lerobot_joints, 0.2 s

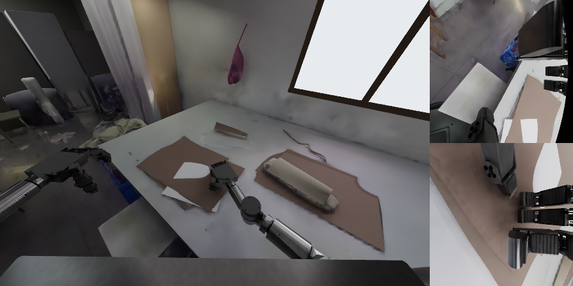R joints -85 115 -133 67 65 22 95, 539 -5 19, 15 24 -96, -99 10 -13, 15, tips -60 -78 126, -61 -98 122, -37 -113 120, -6 -90 64. L joints -162 -3 -133 -141 -115 -73 61, 403 474 218, 2 -17 -99, 91 41 -5, 123, tips -61 49 146, -93 188 127, -70 213 122, -11 105 33. Torso joints 15. Base. Camera 52 -1 664, 79 0 -61, 1 -100 1
{"right_j1.pos": -85.4, "right_j2.pos": 115.1, "right_j3.pos": -132.8, "right_j4.pos": 66.8, "right_j5.pos": 65.3, "right_j6.pos": 22.4, "right_j7.pos": 95.2, "right_grip.pos": 12, "right_thumb_x.pos": -60.0, "right_thumb_y.pos": -77.7, "right_thumb_z.pos": 126.4, "right_index_x.pos": -61.1, "right_index_y.pos": -97.6, "right_index_z.pos": 121.9, "right_middle_x.pos": -36.6, "right_middle_y.pos": -112.9, "right_middle_z.pos": 120.1, "right_ring_x.pos": -5.5, "right_ring_y.pos": -90.1, "right_ring_z.pos": 64.4, "left_j1.pos": -161.9, "left_j2.pos": -3.0, "left_j3.pos": -133.1, "left_j4.pos": -140.8, "left_j5.pos": -115.2, "left_j6.pos": -72.6, "left_j7.pos": 61.1, "left_grip.pos": 95, "left_thumb_x.pos": -60.6, "left_thumb_y.pos": 49.1, "left_thumb_z.pos": 146.0, "left_index_x.pos": -92.5, "left_index_y.pos": 188.3, "left_index_z.pos": 127.1, "left_middle_x.pos": -69.8, "left_middle_y.pos": 212.9, "left_middle_z.pos": 122.3, "left_ring_x.pos": -11.1, "left_ring_y.pos": 105.1, "left_ring_z.pos": 32.6, "t1.pos": 14.9, "forward.pos": 0.0, "left.pos": 0.0, "turn_left.pos": 0.0}

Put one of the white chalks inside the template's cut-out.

{"right_j1.pos": -85.7, "right_j2.pos": 115.2, "right_j3.pos": -132.3, "right_j4.pos": 68.3, "right_j5.pos": 66.9, "right_j6.pos": 21.6, "right_j7.pos": 92.4, "right_grip.pos": 15, "right_thumb_x.pos": -60.0, "right_thumb_y.pos": -77.8, "right_thumb_z.pos": 126.4, "right_index_x.pos": -61.0, "right_index_y.pos": -97.5, "right_index_z.pos": 121.8, "right_middle_x.pos": -36.6, "right_middle_y.pos": -112.8, "right_middle_z.pos": 120.1, "right_ring_x.pos": -5.5, "right_ring_y.pos": -90.0, "right_ring_z.pos": 64.2, "left_j1.pos": -161.9, "left_j2.pos": -3.0, "left_j3.pos": -133.1, "left_j4.pos": -140.8, "left_j5.pos": -115.2, "left_j6.pos": -72.6, "left_j7.pos": 61.1, "left_grip.pos": 96, "left_thumb_x.pos": -60.4, "left_thumb_y.pos": 49.8, "left_thumb_z.pos": 145.8, "left_index_x.pos": -92.9, "left_index_y.pos": 189.0, "left_index_z.pos": 126.9, "left_middle_x.pos": -69.3, "left_middle_y.pos": 212.1, "left_middle_z.pos": 122.7, "left_ring_x.pos": -10.9, "left_ring_y.pos": 105.0, "left_ring_z.pos": 33.2, "t1.pos": 14.9, "forward.pos": 0.0, "left.pos": 0.0, "turn_left.pos": 0.0}
